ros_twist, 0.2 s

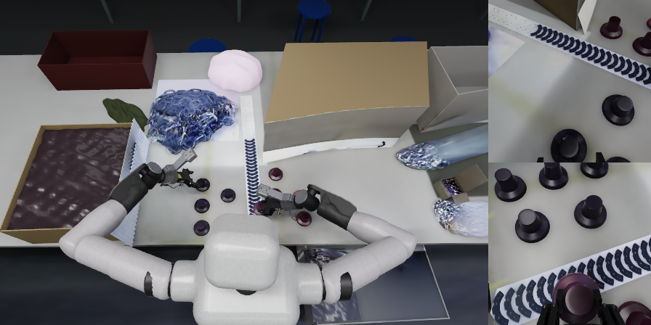R 351 -75 83, 18 58 -80, 96 -29 0, 38. L 471 234 103, 35 -50 -80, -82 -57 0, 70. Camera -87 19 1252, 49 -1 -87, 2 -100 2

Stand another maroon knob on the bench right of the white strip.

right_twist: {linear: {x: -0.067, y: -0.129, z: -0.024}, angular: {x: 0.01, y: -0.02, z: 0.18}}
right_gripper: {position: 0.022}
left_twist: {linear: {x: 0.000, y: 0.000, z: 0.000}, angular: {x: 0.00, y: 0.00, z: 0.00}}
left_gripper: {position: 0.070}
